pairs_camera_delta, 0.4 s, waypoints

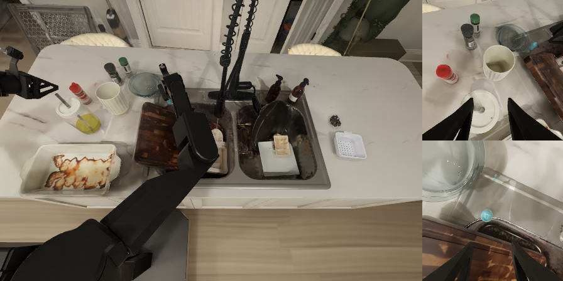R -186 -219 849, -24 0 97, 89 -39 22, 46. L -561 -191 632, 36 -23 91, 90 36 -26, 41. Base. Camera 792, 4 -44 -90

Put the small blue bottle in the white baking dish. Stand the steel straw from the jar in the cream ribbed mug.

R: position x=+1 y=+0 z=+7 rotation rx=-0.2 ry=-0.3 rz=-0.5 grip=-1 | L: position x=-30 y=+21 z=-2 rotation rx=+0.4 ry=+2.4 rz=-3.4 grip=+5 | base forward=+0 left=+0 turn_left=+0.0
